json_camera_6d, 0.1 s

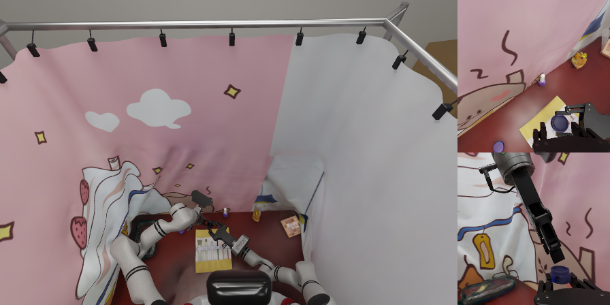R -87 371 1173, -78 -48 39, 62 -60 51, 33. L -107 337 1135, 20 35 91, 82 44 -36, 47. Camera 1316, 0 -64 -77
{"right": {"position": [-0.087, 0.371, 1.173], "rotation": [0.009, -0.640, -0.769, 0.622, -0.598, 0.505], "gripper": 0.033}, "left": {"position": [-0.107, 0.337, 1.135], "rotation": [0.530, -0.824, 0.199, 0.823, 0.443, -0.356], "gripper": 0.047}}

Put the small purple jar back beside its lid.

{"right": {"position": [-0.087, 0.371, 1.173], "rotation": [0.009, -0.640, -0.769, 0.622, -0.598, 0.505], "gripper": 0.023}, "left": {"position": [-0.096, 0.347, 1.147], "rotation": [0.572, -0.800, 0.181, 0.787, 0.474, -0.394], "gripper": 0.043}}
